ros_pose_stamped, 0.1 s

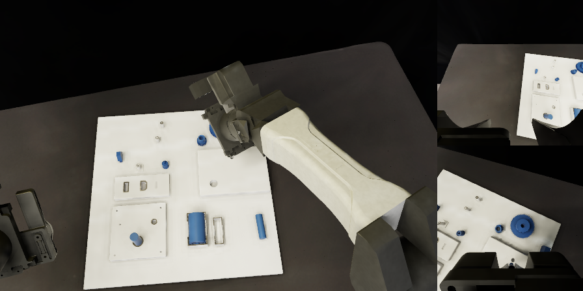R 467 -106 74, 47 14 -87, 28 -96 0, 10. L 336 252 210, 71 1 -70, -1 -100 -2, 74. Camera 146 -1 754, 44 -11 -89, -25 -97 -1
right_pose: {position: {x: 0.4672, y: -0.1063, z: 0.0741}, orientation: {x: -0.957, y: -0.139, z: -0.252, w: 0.039}}
right_gripper: {position: 0.0097}
left_pose: {position: {x: 0.3364, y: 0.2521, z: 0.2101}, orientation: {x: -0.922, y: 0.006, z: -0.386, w: 0.007}}
left_gripper: {position: 0.0740}

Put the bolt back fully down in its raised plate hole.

right_pose: {position: {x: 0.4683, y: -0.1091, z: 0.0624}, orientation: {x: -0.958, y: -0.137, z: -0.251, w: 0.033}}
right_gripper: {position: 0.0000}
left_pose: {position: {x: 0.3361, y: 0.2521, z: 0.2100}, orientation: {x: -0.922, y: 0.006, z: -0.386, w: 0.007}}
